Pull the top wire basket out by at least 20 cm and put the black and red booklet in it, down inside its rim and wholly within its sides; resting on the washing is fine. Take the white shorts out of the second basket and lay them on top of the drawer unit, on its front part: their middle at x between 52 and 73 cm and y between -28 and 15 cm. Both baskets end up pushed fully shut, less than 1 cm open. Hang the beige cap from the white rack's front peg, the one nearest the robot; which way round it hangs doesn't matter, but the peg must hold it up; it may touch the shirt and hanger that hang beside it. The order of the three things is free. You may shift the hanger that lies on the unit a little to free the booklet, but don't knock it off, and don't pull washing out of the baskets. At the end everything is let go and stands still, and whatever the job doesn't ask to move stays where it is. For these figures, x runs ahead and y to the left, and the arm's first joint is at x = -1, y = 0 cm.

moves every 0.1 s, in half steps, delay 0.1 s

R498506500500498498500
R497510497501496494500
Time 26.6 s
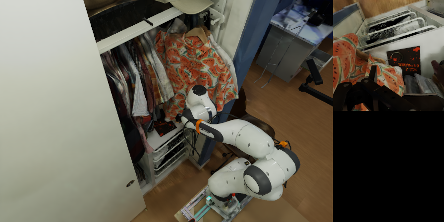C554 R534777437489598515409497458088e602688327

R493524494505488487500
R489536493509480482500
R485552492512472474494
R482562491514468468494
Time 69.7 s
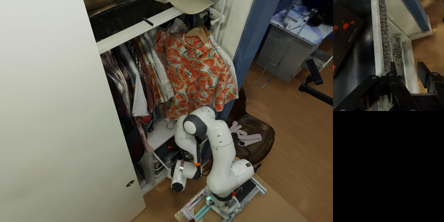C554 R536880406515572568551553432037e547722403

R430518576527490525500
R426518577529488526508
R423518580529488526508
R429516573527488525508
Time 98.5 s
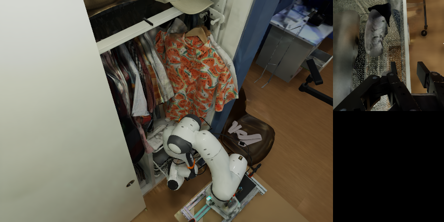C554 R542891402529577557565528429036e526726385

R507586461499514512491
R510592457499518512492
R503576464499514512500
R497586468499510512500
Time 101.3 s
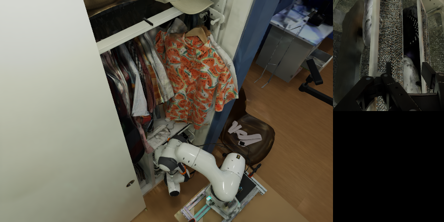C554 R516930432495550587542580457049e514777382

R450512527502494517500
R456510520499494514500
R459508517497496514500
R465508510497496512500
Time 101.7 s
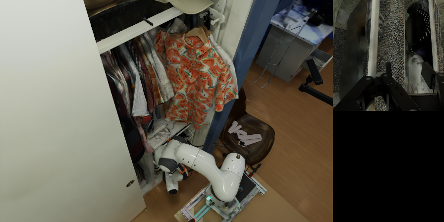C554 R511930437493546588540583460049e514780382

R469510507495496511500
R471510507494496509500
R471512507494496509500
R471512509494496509500
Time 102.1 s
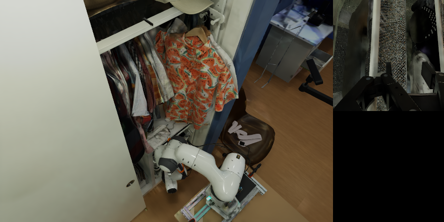C554 R509929439492545589539584461049e514780383

R470510511494496507500
R473512508494496507500
R479512503492498506500
R482512500492498506500
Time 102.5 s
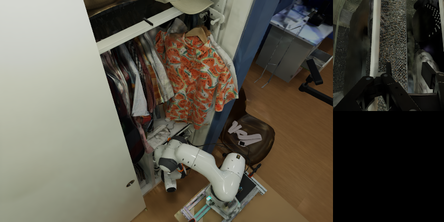C554 R507929441491545589538584461049e514780383

R484514498493498504500
R484512498493498504500
R484512498493498504500
R486512499495498505500
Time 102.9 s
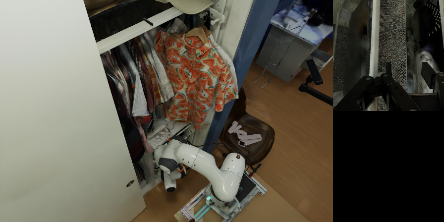C554 R506929441491546588538584461049e514780383

R489508502497498505500
R493504502
R493502502
R493500502
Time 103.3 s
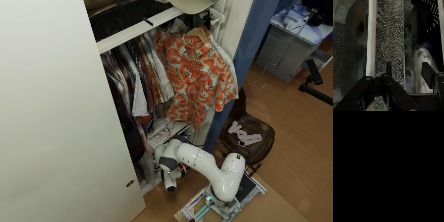C554 R505931440489548587538583459049e515780384

R495498503
R495498503
R495496503
R495496503
R495496503
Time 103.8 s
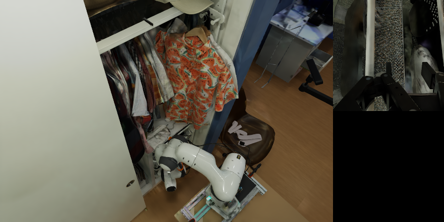C554 R505931440489548587537583459049e515780384

R495496503
R495496503
R495496503
R503490497
R509482488
R526462467
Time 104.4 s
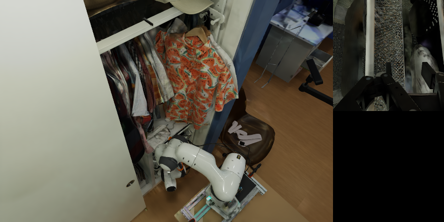C554 R505931440489548587536583458049e515780384

R546440447
R567410426500500500500
R584386407496502499500
R571398420
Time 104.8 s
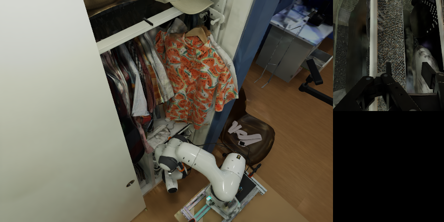C554 R508927437488547588534585459049e514776384

R566378432492506500500
R563362445489512502500
R560338457486520505500
R554366464487518503500
